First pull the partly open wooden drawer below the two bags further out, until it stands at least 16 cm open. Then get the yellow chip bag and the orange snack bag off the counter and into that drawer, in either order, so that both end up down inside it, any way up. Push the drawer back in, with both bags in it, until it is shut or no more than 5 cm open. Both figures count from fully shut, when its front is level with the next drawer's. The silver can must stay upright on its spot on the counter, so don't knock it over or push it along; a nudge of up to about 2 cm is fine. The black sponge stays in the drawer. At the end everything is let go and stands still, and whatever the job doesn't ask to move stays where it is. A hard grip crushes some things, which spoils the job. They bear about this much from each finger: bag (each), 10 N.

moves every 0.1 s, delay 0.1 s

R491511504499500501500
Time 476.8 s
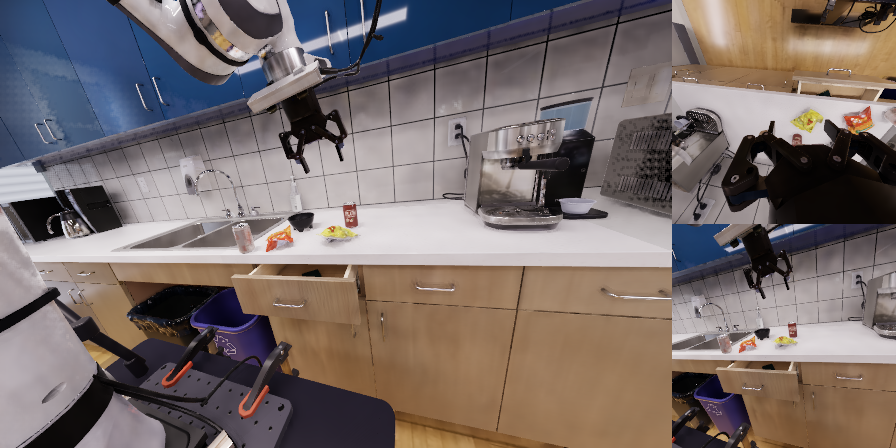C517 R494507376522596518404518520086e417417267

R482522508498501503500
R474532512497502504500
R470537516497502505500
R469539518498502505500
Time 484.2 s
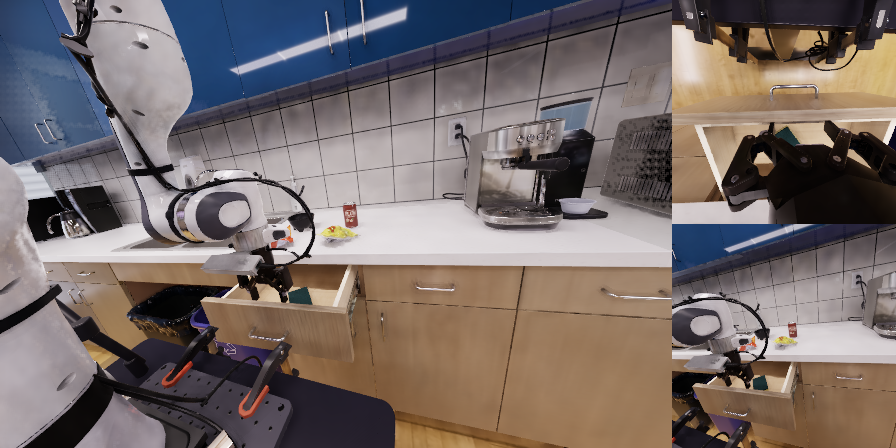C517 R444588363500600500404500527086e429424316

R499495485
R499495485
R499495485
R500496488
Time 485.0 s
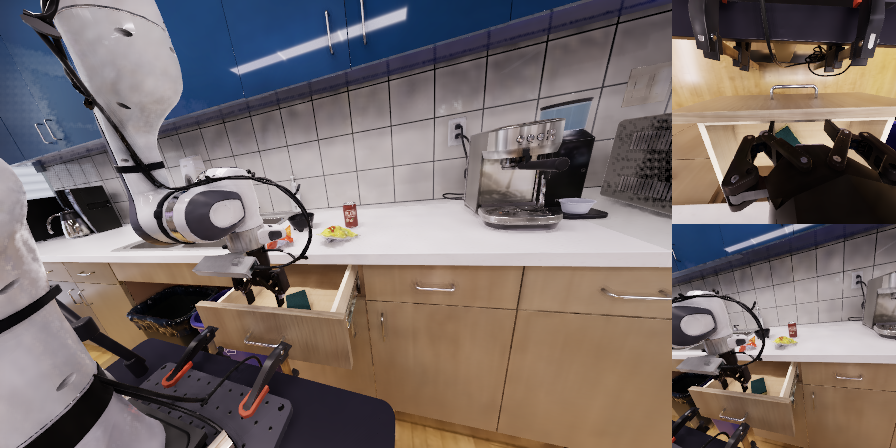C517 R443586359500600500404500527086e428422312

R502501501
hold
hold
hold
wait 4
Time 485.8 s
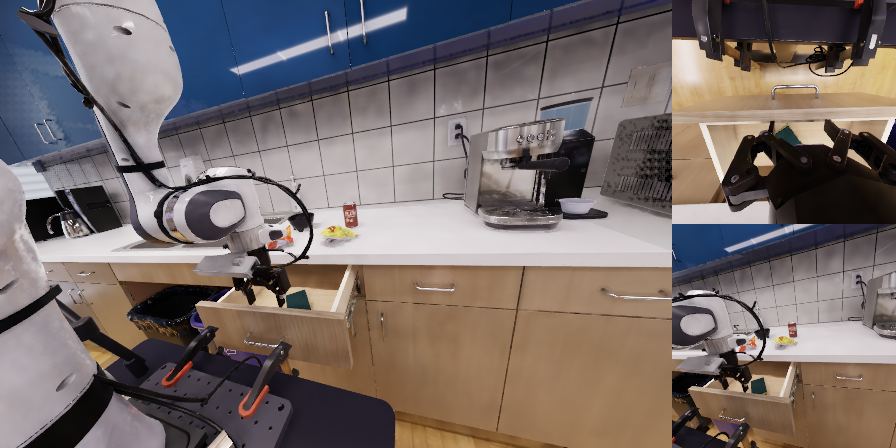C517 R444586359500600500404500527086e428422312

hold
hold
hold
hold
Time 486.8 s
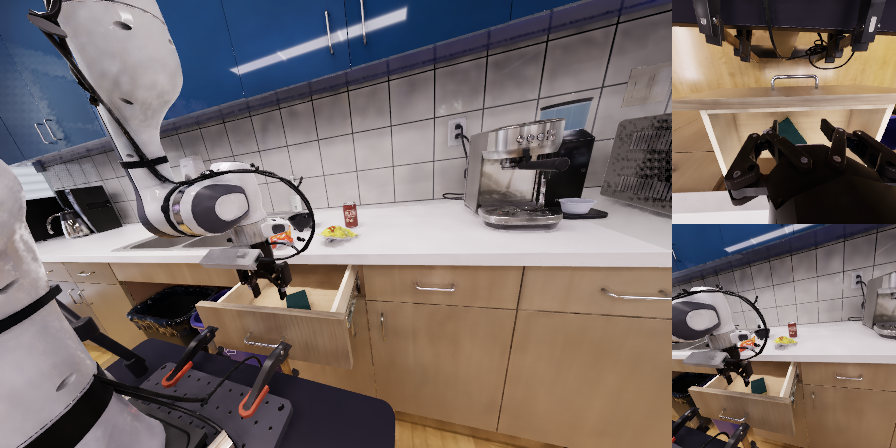C517 R445581368501600504404500528069e427421308

R491432557513507496491
R491433557513508496483
R491436558513508496490
R490449555511507497485
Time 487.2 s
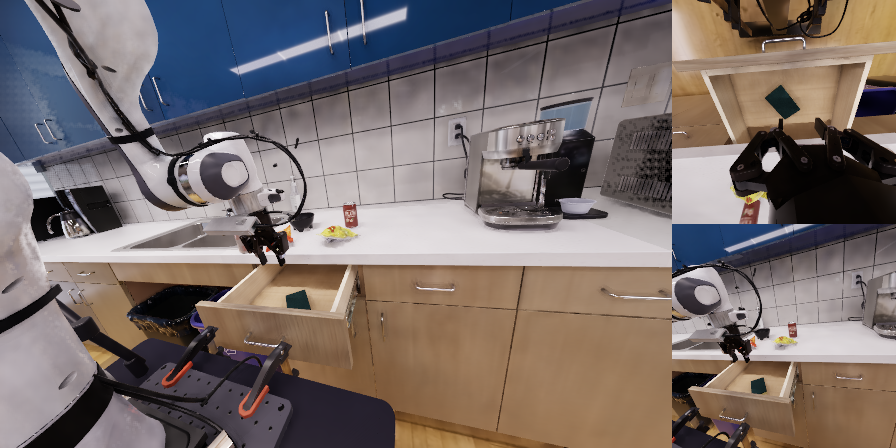C517 R446562385506598517406500534054e424418299

R489462552509506498491
R489472549507506498500
R490482537504505499500
R490489540503505499500
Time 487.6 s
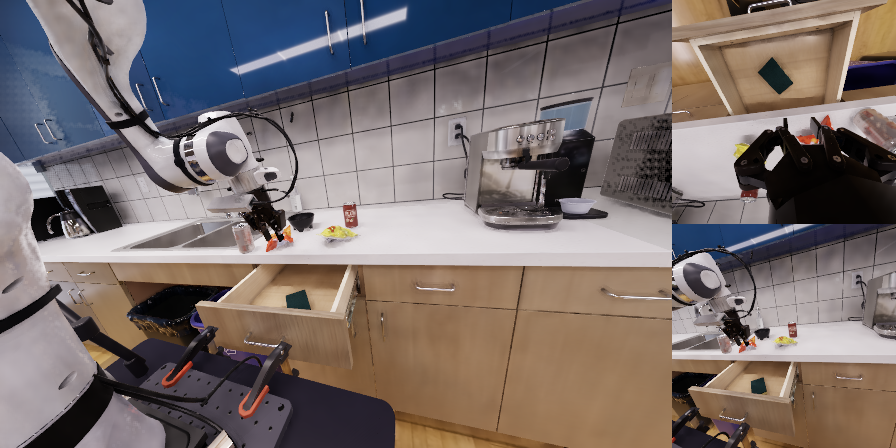C517 R445552399510597524408500538045e423417297

R490494544503505499500
R490496551503505499500
R490498544502504500500
R490500546502504500500
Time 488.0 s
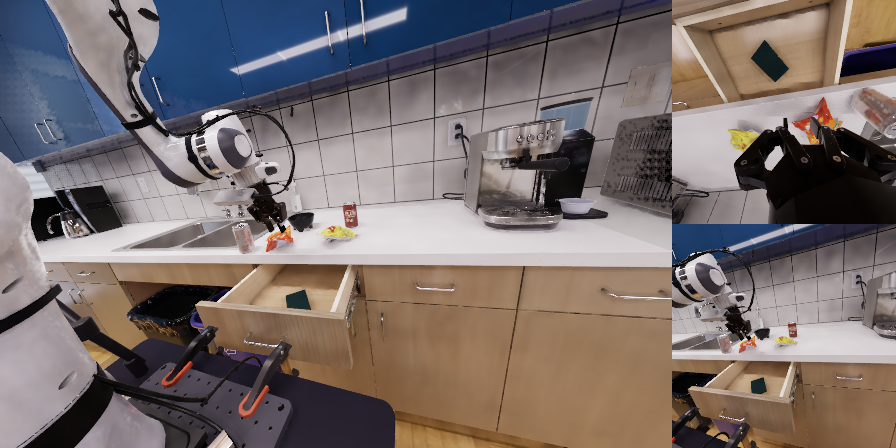C517 R445550409513596526409501541045e424419303

R489501549502504500500
R488501554503505500500
R486501546503504500500
R486502546502504500500
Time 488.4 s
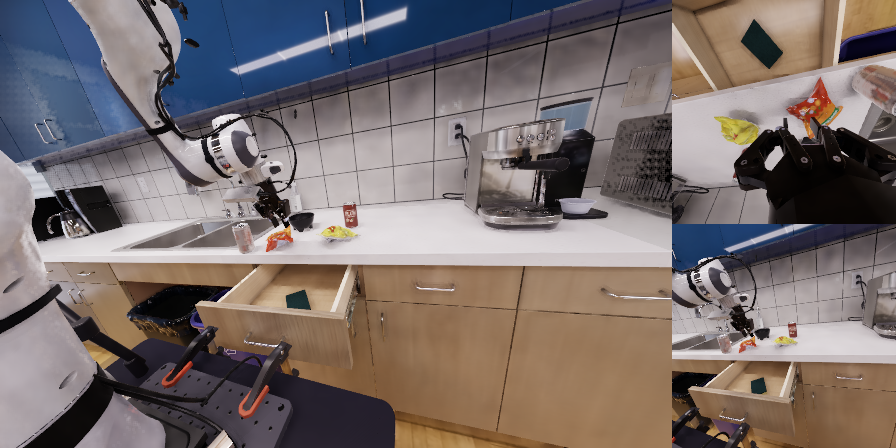C517 R446550421514595527410501544045e425421311

R486502544502504500500
R487500543502504500500
R487500540503504500500
R488500534502503500500
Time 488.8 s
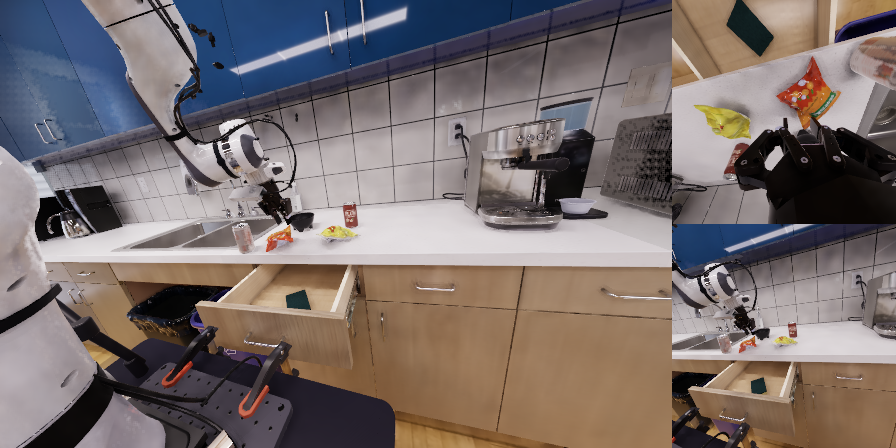C517 R445550431515595528412500547045e426425318

R488500528502503500500
R489499524502502500500
R489498521502502500500
R488498519
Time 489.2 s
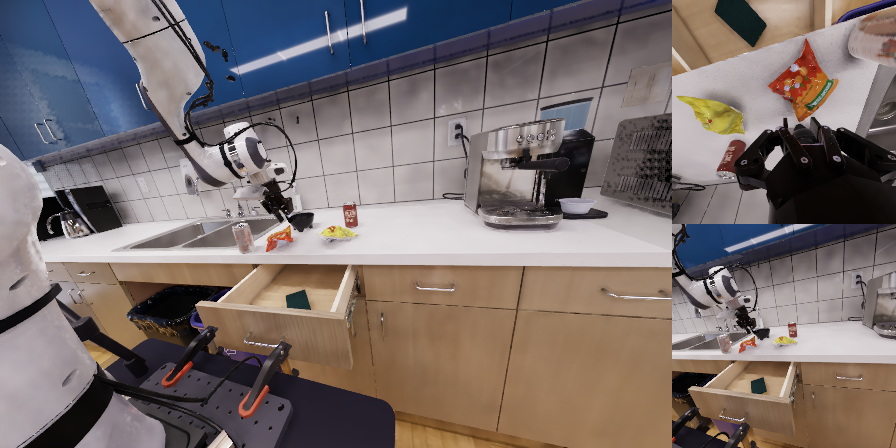C517 R445551437516595528412500548045e426427322

R488498518
R487498518502502500500
R487498517502502500500
R487498514
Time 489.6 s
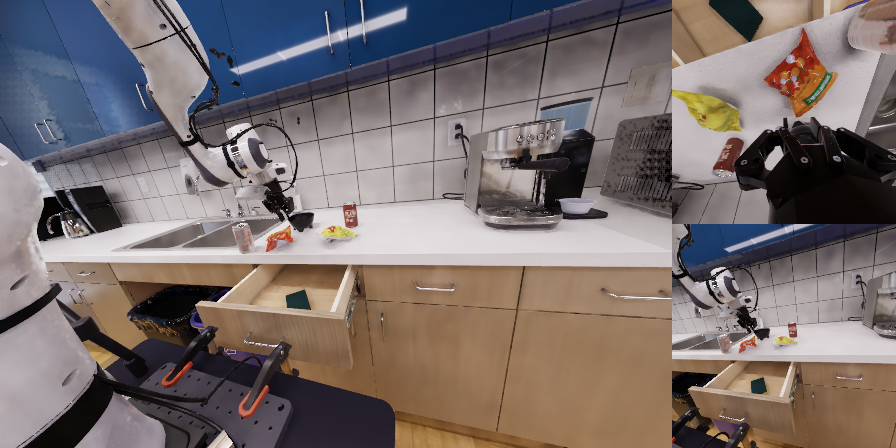C517 R446551440516594529413500548045e427428324

R488497511
R488497509
R488497507
R487497507
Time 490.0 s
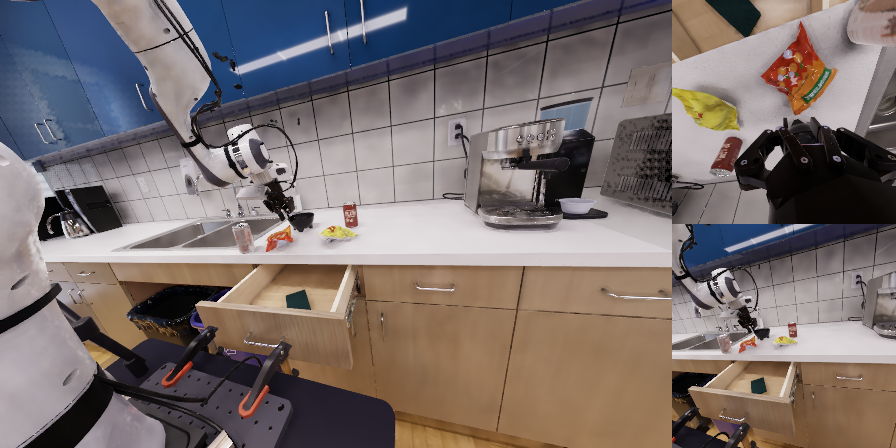C517 R446551442516594529413500549045e426429325

R487497506
R489498505
R493499503
R498500502
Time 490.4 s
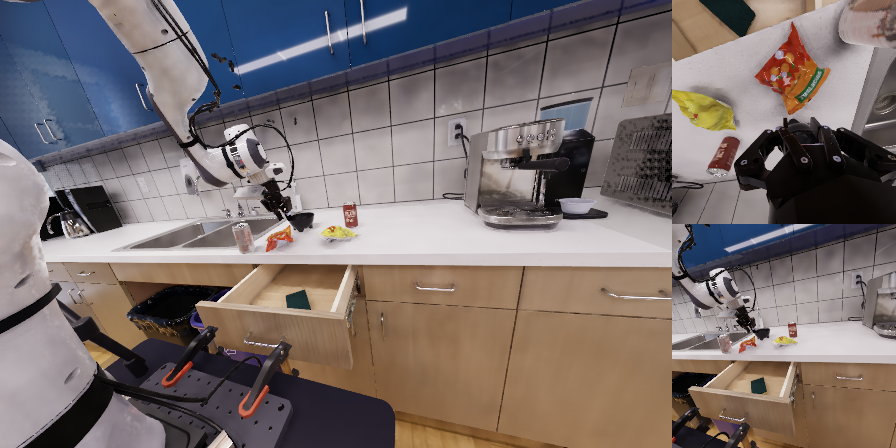C517 R442550443516594530413499549045e426429326

hold
hold
hold
hold
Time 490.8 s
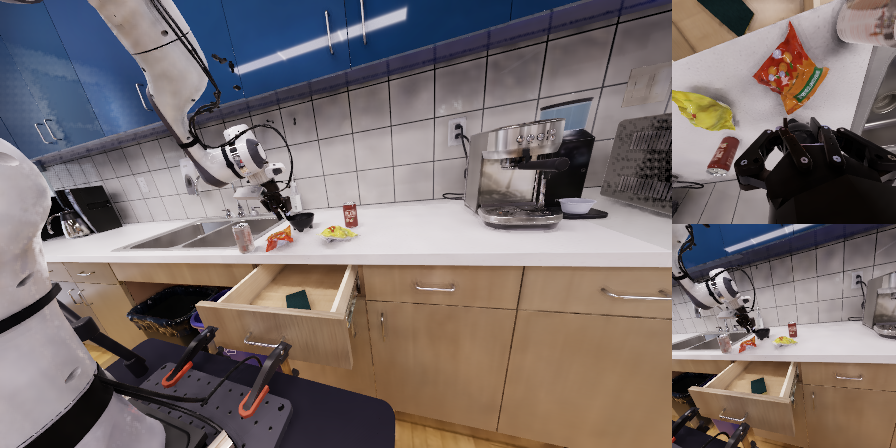C517 R443550443516594530413499550045e425429326

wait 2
R497500500498495500500
R495500501496491500500
R493500502493483500500
R491501503492479502500
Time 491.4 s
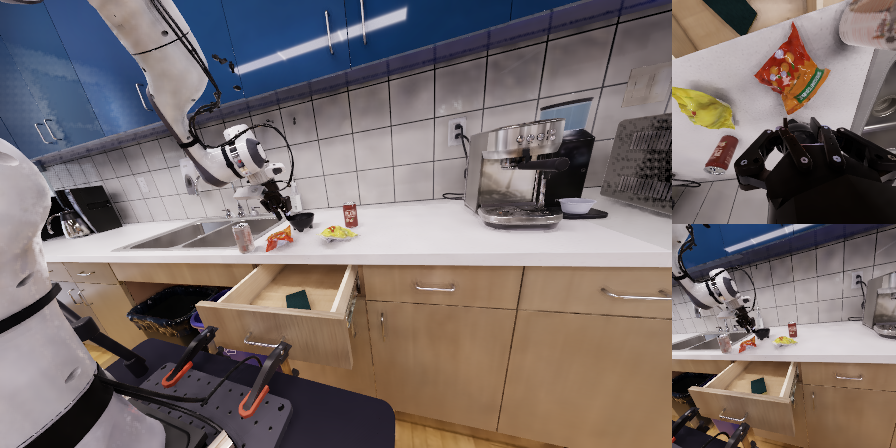C517 R442550443516595528410503544045e426429326

R490502504490476503500
R490502504490475503500
R489503505490474503500
R487503505490473504500
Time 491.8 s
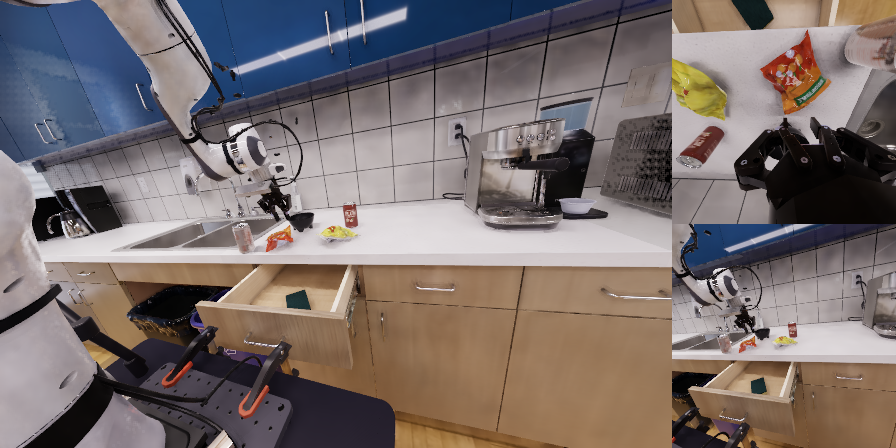C517 R440550443511597521402506521045e428431328

R487503506489473504500
R487503506489473505500
R488503507490474505500
R488504507490474505500
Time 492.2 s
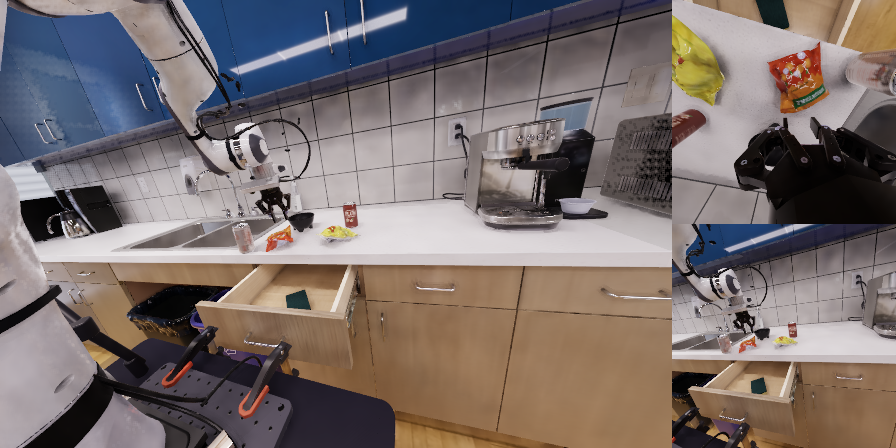C517 R438551444506599511400507495045e430433331

R488505506490474505500
R488505506490475506500
R487512507493480506500
R487519508495486506500
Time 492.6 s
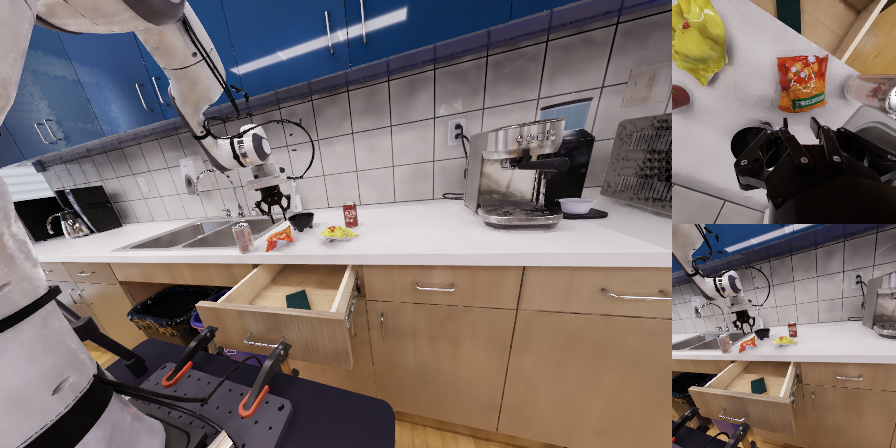C517 R436553444504600502404505471045e431437335

R489529506497491505500
R491537505499494505500
R493536503500496504500
R495532504501497503500
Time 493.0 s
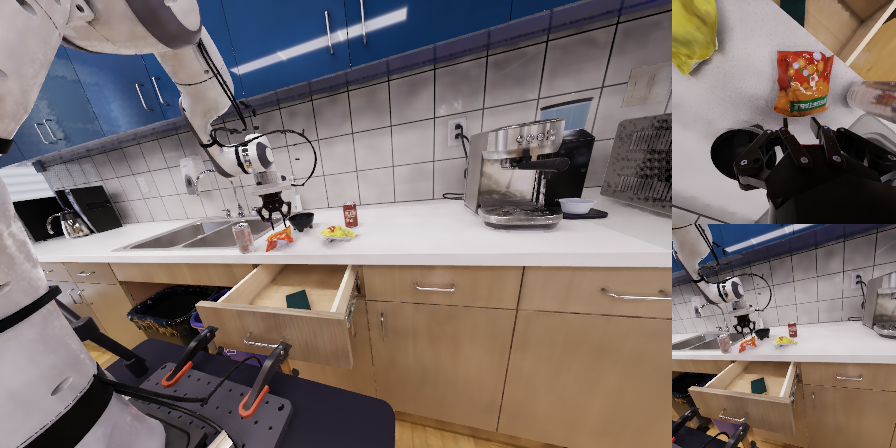C517 R434562444502600498406501466045e433441339

R498520500502497502500
R500510496503498502500
R503502489503498501500
R504499483503498501500
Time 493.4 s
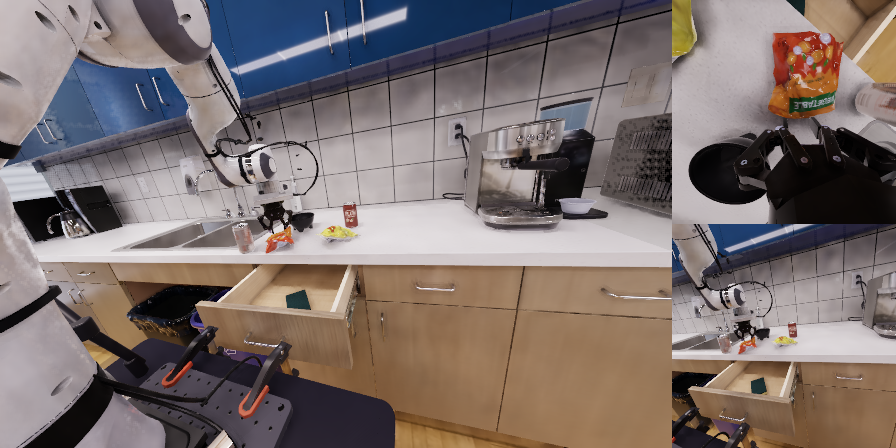C517 R434568443501600497406499466045e434443341

R504497479503498501500
R503495481503498501500
R503493481503497501500
R502492482503497501500
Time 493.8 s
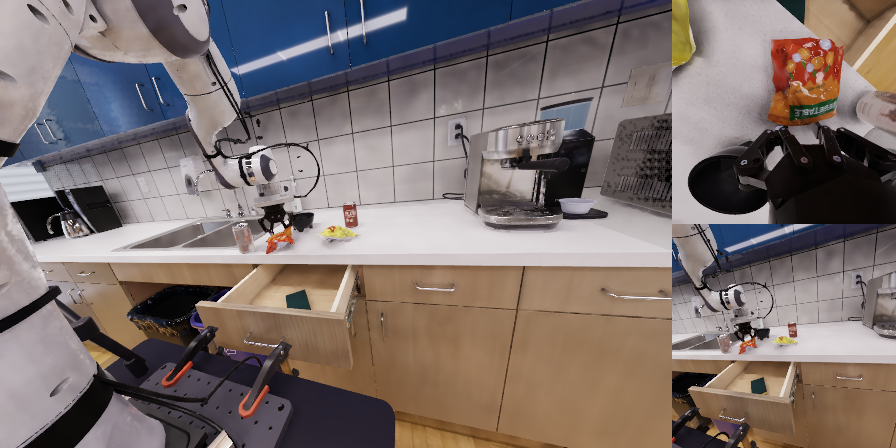C517 R435569440501600497406499466045e434442340

R501493482503498501500
R501493483503498501500
R501494483503498501500
R501494483503498501500
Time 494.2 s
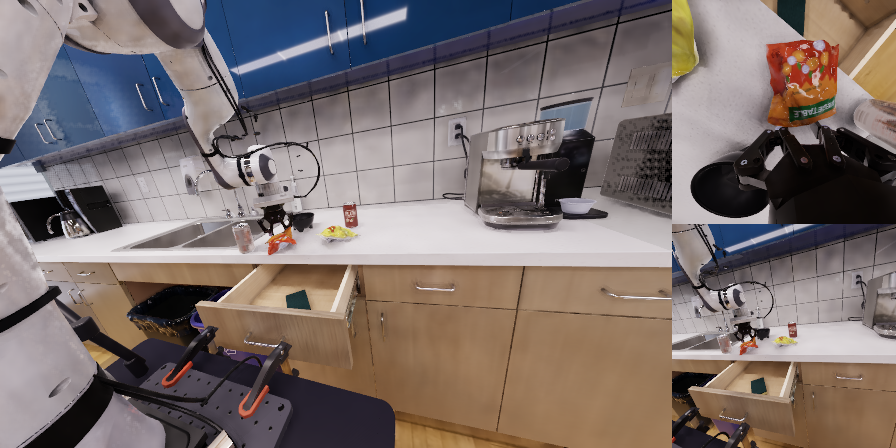C517 R435569437501600497406500465045e434440338

R501494486503498502500
R500494489503498502500
R499494492503498502500
R498494493503498502500
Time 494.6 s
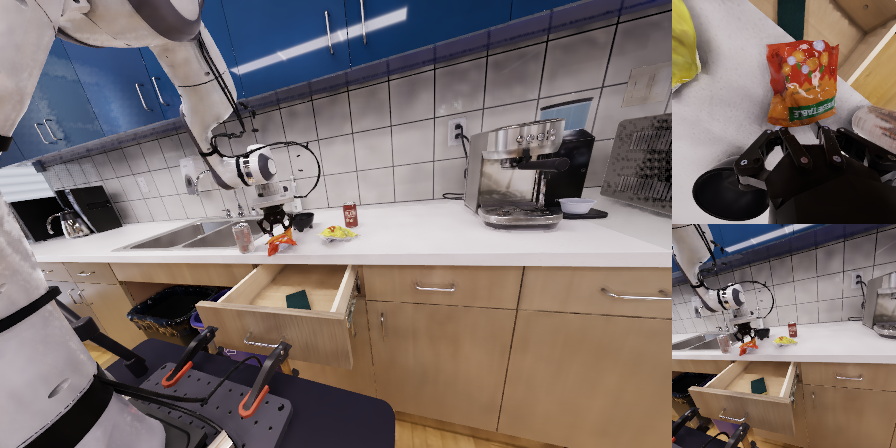C517 R436569434501600497406500465045e434439337

R498494494503498502500
R498494494503498502500
R497494494502499502500
R496495495
